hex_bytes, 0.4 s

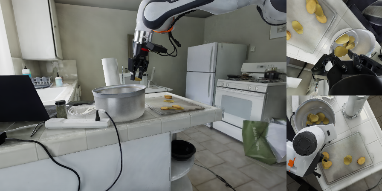R -36 68 741, -21 98 6, -56 -7 -83, 59. Camera 243, -1 21 98, 100 3 0

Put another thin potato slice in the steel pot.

7789DB9427E679080372C
